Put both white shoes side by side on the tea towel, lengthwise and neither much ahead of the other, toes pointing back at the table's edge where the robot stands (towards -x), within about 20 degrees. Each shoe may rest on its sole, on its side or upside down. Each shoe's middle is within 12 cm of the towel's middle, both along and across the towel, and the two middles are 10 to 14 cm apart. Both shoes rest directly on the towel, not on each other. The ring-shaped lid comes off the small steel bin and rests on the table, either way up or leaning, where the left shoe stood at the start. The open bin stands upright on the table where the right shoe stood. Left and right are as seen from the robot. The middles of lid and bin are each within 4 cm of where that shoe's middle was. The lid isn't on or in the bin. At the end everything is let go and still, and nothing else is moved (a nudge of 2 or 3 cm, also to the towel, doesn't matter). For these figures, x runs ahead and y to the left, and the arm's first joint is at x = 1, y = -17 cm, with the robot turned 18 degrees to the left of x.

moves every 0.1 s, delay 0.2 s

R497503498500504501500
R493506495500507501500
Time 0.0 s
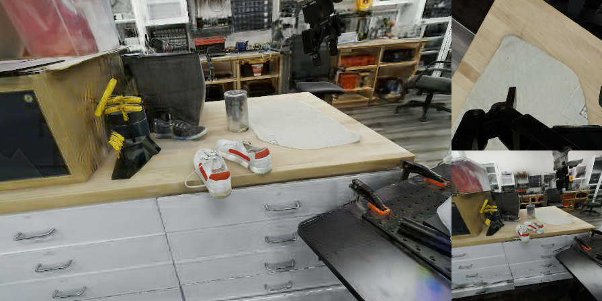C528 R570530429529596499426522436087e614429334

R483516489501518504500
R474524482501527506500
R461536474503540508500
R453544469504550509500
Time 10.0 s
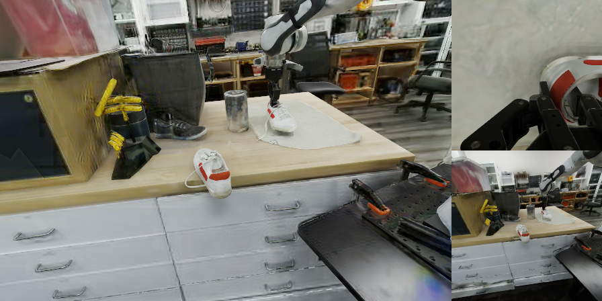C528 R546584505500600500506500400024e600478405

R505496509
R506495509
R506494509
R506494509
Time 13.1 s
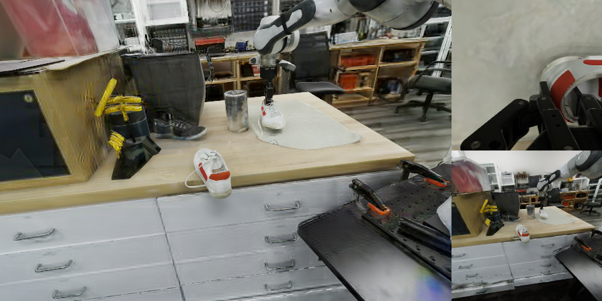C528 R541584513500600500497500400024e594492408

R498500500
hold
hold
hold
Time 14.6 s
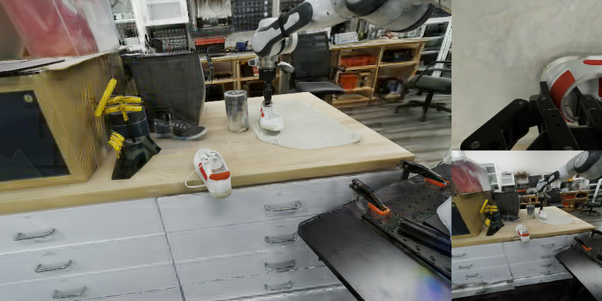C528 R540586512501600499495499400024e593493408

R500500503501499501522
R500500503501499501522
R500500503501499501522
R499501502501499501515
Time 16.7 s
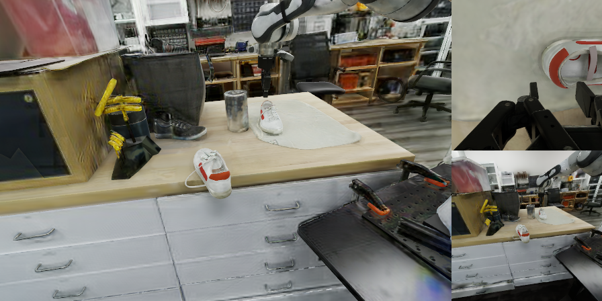C528 R537571513496600502496502400045e594485406

R508496393498496495500
R512507380496495494500
R515519369495495493500
R514524367495495493500
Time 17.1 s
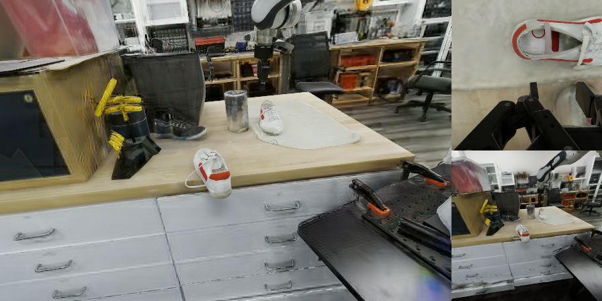C528 R531560497494600504503504400045e599465397

R512520373497496493500
R506509386500497495500
R501498397502497496500
R494493405503497497500
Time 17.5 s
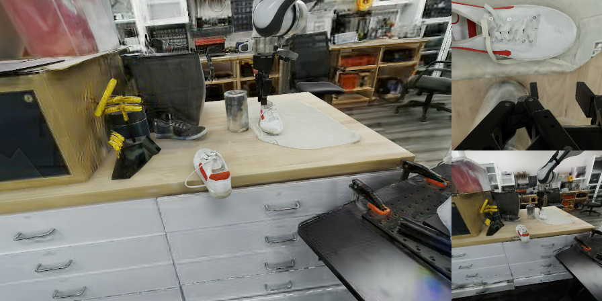C528 R527567463497600498512498401045e601450384

R488492410503497497500
R481492414503497497500
R476493417503498497500
R470494421503498498500
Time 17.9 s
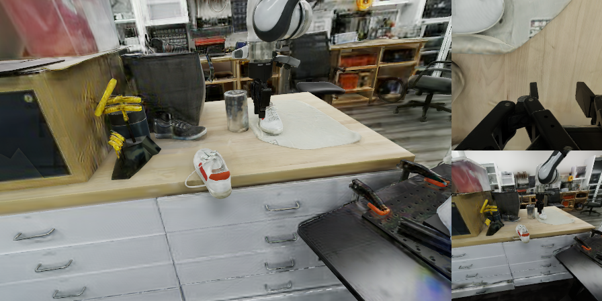C528 R521568434498600497519497402045e600441371

R466495424503498498500
R464496426503498499500
R462496428503498499500
R462497429504498499500
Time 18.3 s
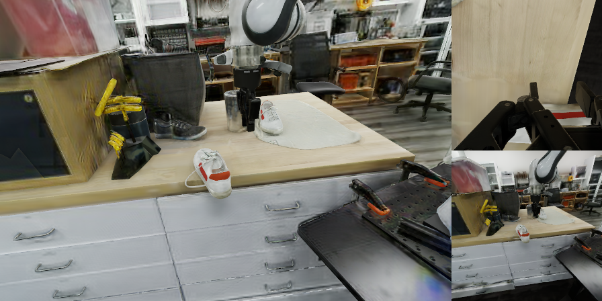C528 R508568408499600497525497403045e596438362

R463499430504497499500
R468501438504497499500
R473504444503498499500
R481506462503499499500
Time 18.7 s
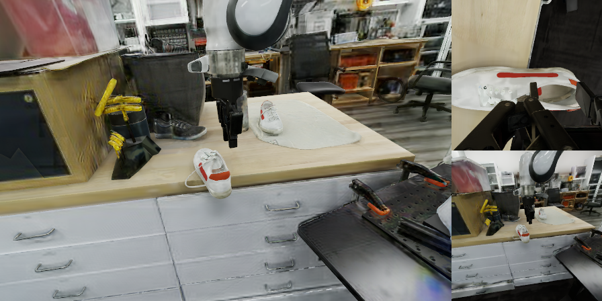C528 R495568384499600497530498405045e591437358

R487506476
R492504491
R495502500
R496500504
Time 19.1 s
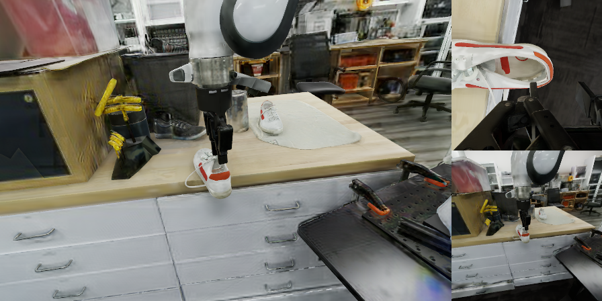C528 R490569370499600498533498406045e588438356

R496499505
R497499504
R499499503
hold
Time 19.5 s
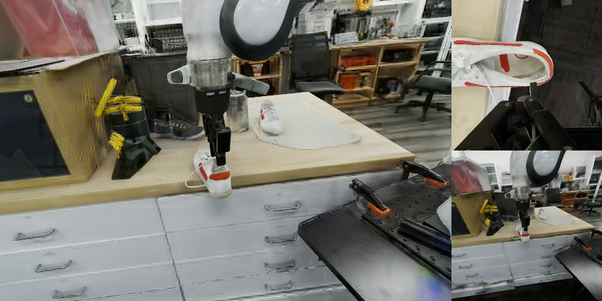C528 R489570370499600499532499405045e587438356

hold
hold
hold
hold
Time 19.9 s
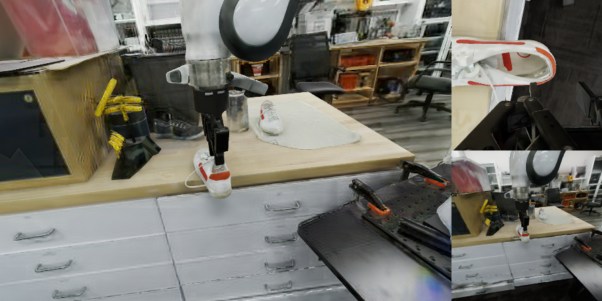C528 R488570370499600500531500405045e587439356

hold
hold
hold
hold
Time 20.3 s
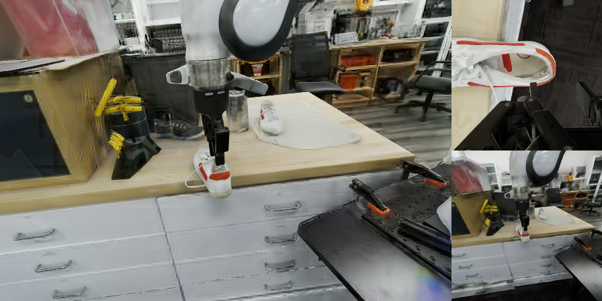C528 R488570370499600500531500405045e587439356

R505504500
R509508499500501500500
R510521499
R509533499500502500500
R505539498
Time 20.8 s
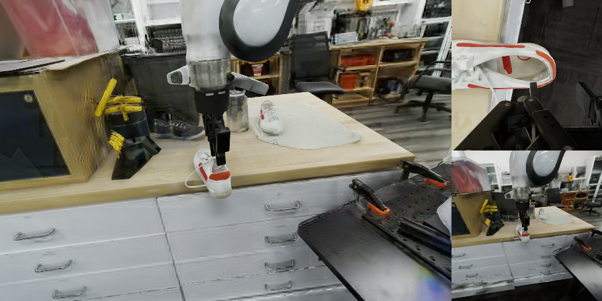C528 R489570371500600500531500405045e586439357

R501541496
R499537495498501502500
R497531495498501503500
R496524496499500503500
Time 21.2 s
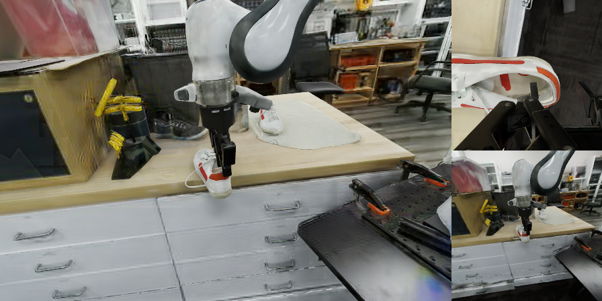C528 R492580371502600501530500405045e583442360

R496519497
R497513498
R497508498
R496504499
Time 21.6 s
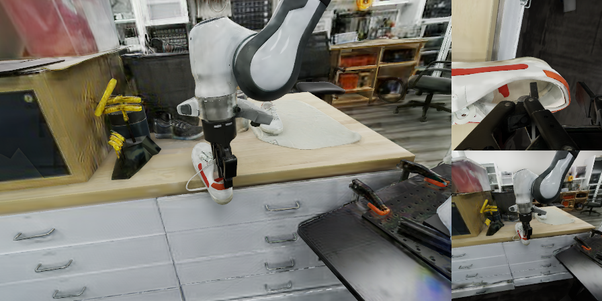C528 R492587370502600501530500405045e580445363

R496503499
R496502499499501502460
R497502498499501502460
R498502498499500501460
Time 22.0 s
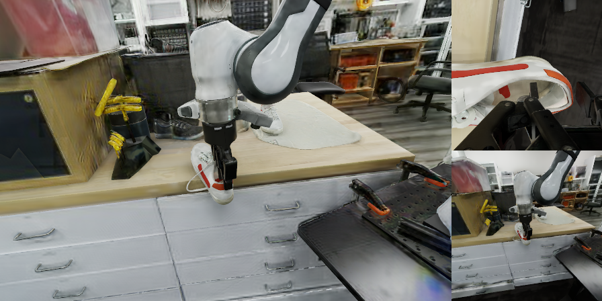C528 R492588371502600501530500405045e579445364

R499501498499500501466
R500500499500500500474
R500499500500500500476
R500498500500500500476
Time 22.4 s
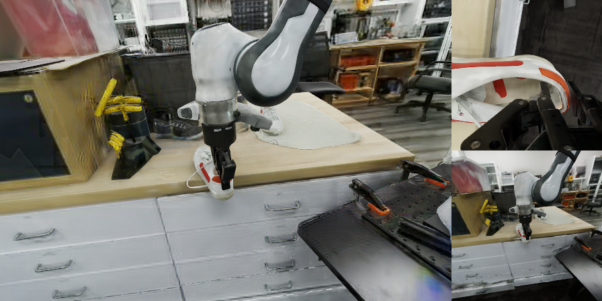C528 R491589370500600500530500405023e579446365

R500498500500500500476
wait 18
R502492501
R502486501
R505469504500502500490
R508455507501505499490
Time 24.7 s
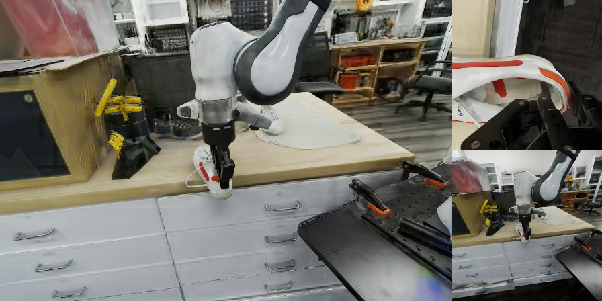C528 R490588370500600499529499404023e580445364

R519456520501517499490
R530462532502527499490
R544475548502542498490
R554486558502554498490
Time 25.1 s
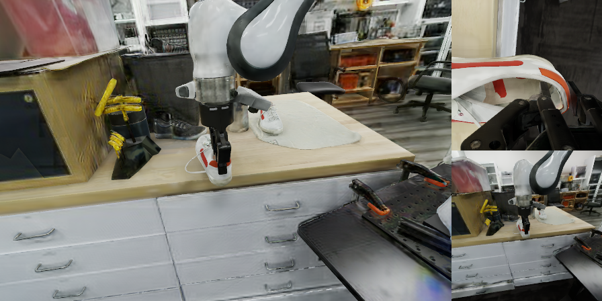C528 R491577373499600498518498402023e585441360

R559492564502562498490
R560494566501565498490
R558494565501567499490
R556493564502567500490
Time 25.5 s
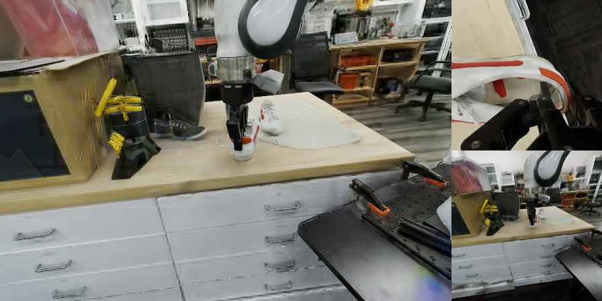C528 R505571390500600499465499406023e593436355

R554493564502567499490
R553493565501567499490
R551493569501567500490
R550494573500566500490
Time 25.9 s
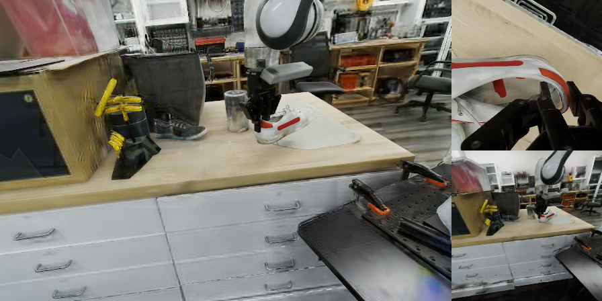C528 R520569409500600499418500443023e598434354

R546494578499563499490
R543495581498561499490
R536498584498557499490
R532502588497554499490
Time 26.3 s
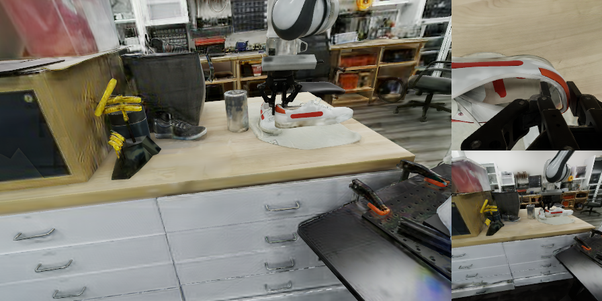C528 R538565434499600502401499516023e602434357

R528506591497549499490
R527508593496546499490
R525510595496544499490
R524510597496543499490
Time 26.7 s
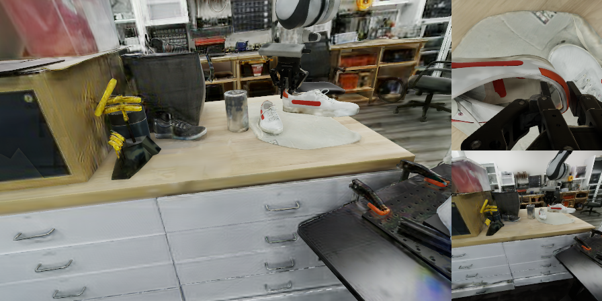C528 R548560456498600503421497561023e603437364

R523511598496542499490
R522512599496542498490
R520524591496538498490
R518536584496535498490
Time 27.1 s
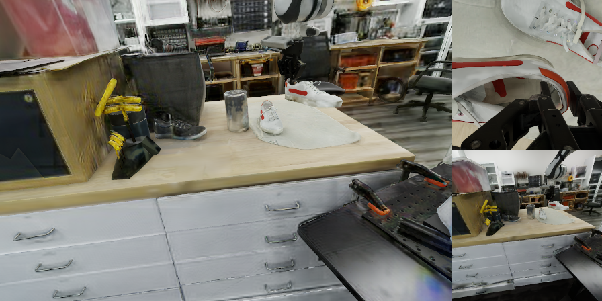C528 R558557486498600503460496591023e601447381

R512553564496526498490
R507564547497518498490
R503565529497511498490
R501561517497506497490
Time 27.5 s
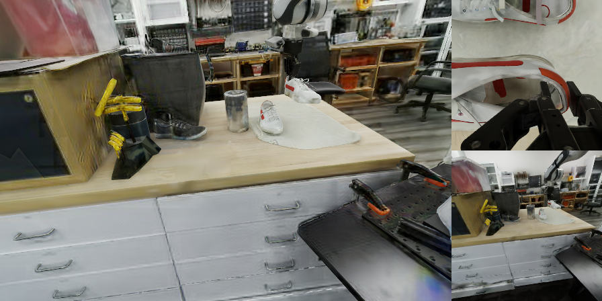C528 R564559506498600502489498599023e599461394

R500550511498504497490
R501541508499503498490
R501534506
R502531505
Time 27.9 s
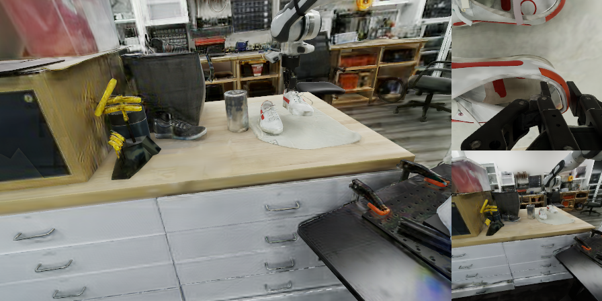C528 R564575512498600500497500600023e597473402

R503529504
R503527503
R503524503
R503522502
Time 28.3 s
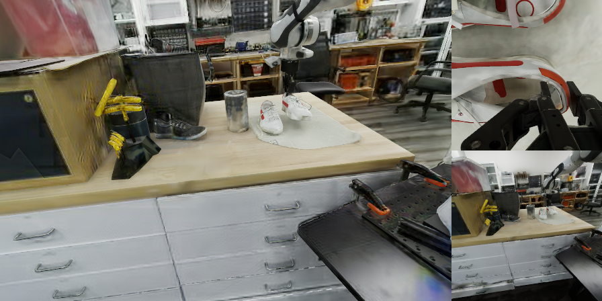C528 R564579513498600500498500600023e596476403

R503520502
R503519502
R504519502
R504519502
R503517502
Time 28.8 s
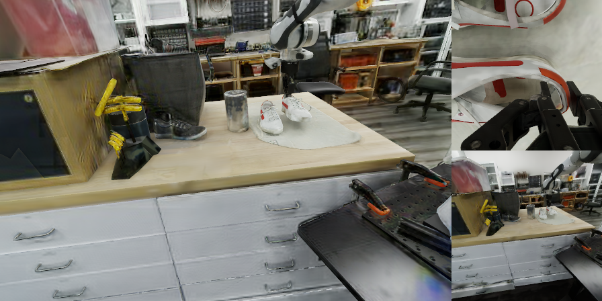C528 R564580513498600500498500600023e596477403

R501512502
R499506502
R498500501
R499497500
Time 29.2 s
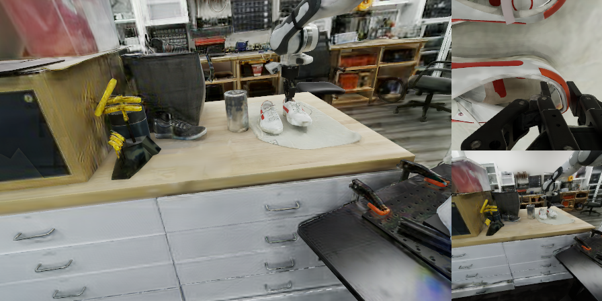C528 R565585513500600499499501600023e596479404

R501496499
R502497498
R502498497
R501499497
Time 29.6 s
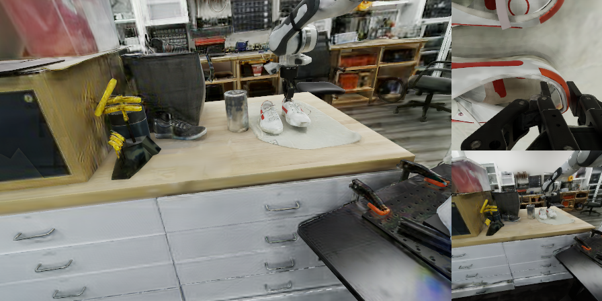C528 R564585514500600500499500600023e595480404

R501499497
R501499497
R501499497
R501499497
R501500497
R501502497
R501504497
R501506497
R500507498
R500507499
R500505500
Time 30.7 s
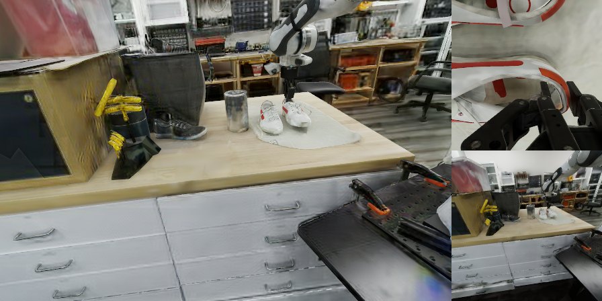C528 R564585514500600500499500600023e595480404

R500505501
R500504501501499500522
R500504501501499500522
R500504501501499500522
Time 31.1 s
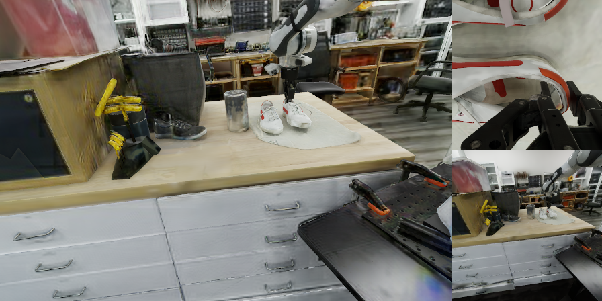C528 R564586513500600499499501600023e595480404

R499503502501499500516
R499503502501499500508
R499503502
R499503502
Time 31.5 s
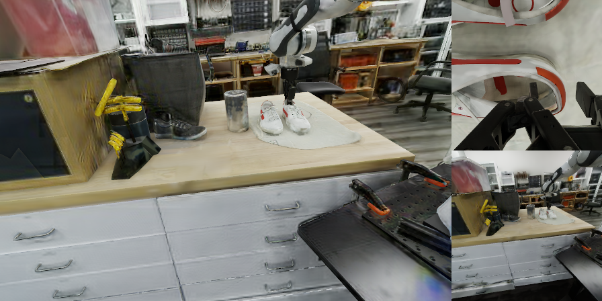C528 R564586513500600499499501600045e595480404

R500503501
R500503501
R500503500
hold
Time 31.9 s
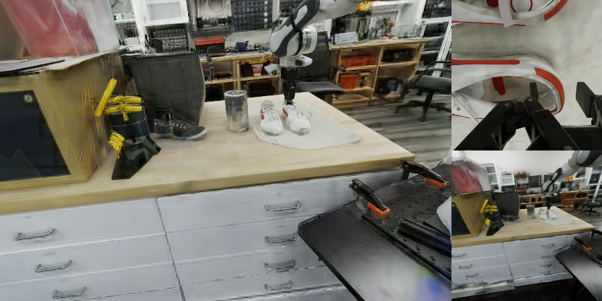C528 R564586514500600500499500600045e595480404

hold
R500494501
R500486501
R499466500
R498446500
R487430490499499500540
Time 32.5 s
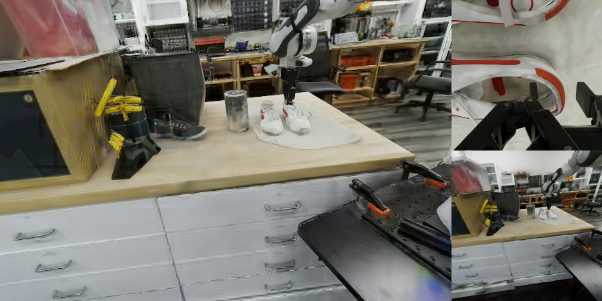C528 R564587514500600500499500600045e595480404

R476423480498498499540
R456433466498496499539
R440446454497496499530
R431460446497496499522
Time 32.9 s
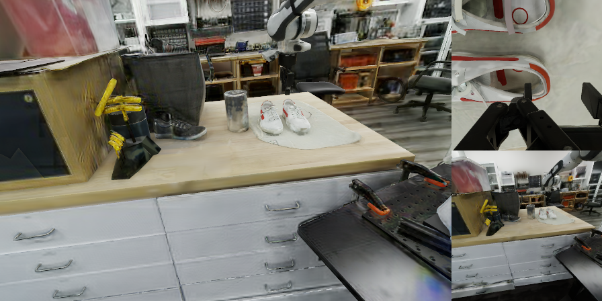C528 R559569514499600502496498600060e594473401

R429467442497496498514
R432472442498497497505
R434473444498497497500
R442479449498498497500
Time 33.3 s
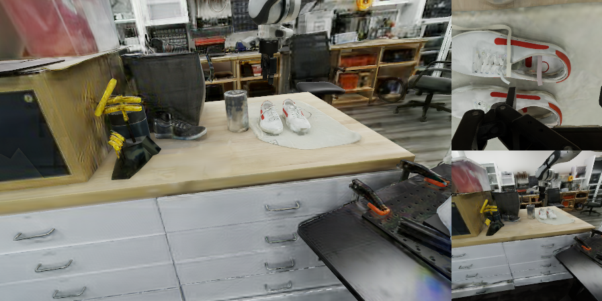C528 R536557501498600501489498599087e587466394

R449485454498499497500
R466492466499501497500
R480496476499502497500
R495497486499503497500
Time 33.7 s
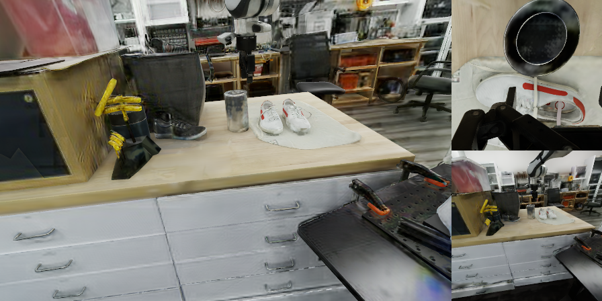C528 R514552487498600501483499599087e581463388

R504496493499503498500
R507496496499503498500
R508496497499503498500
R508495497499503498500
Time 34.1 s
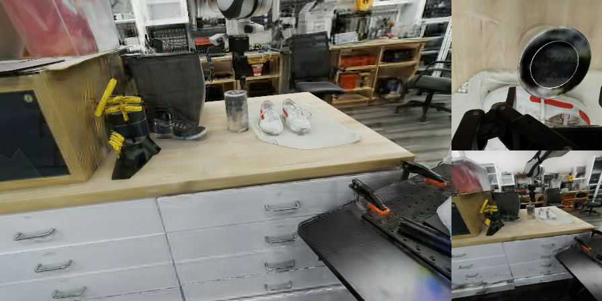C528 R509552483498600501482499598087e579463386

R508495497499503498500
R507495496499503498500
R504496496
R502497497
R500498497
